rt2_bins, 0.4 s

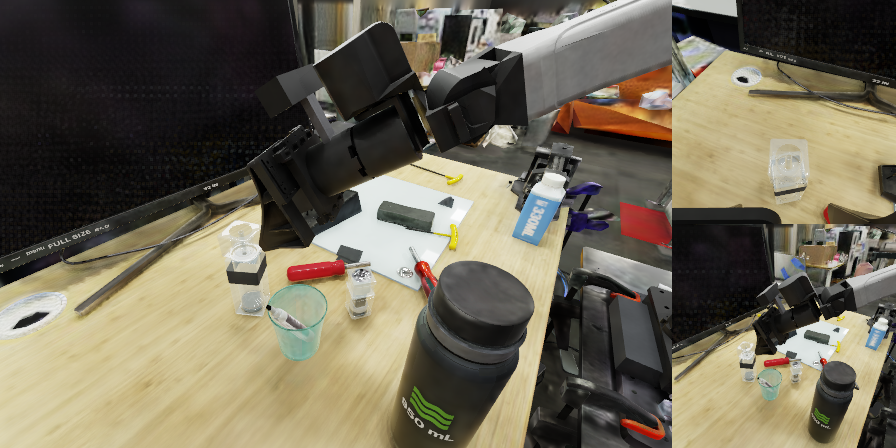R 503 264 173, 81 26 -53, 31 -95 1, 74. Camera 271 503 398, 44 -70 -55, -83 -55 3

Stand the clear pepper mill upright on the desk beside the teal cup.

0 128 128 127 128 128 129 0
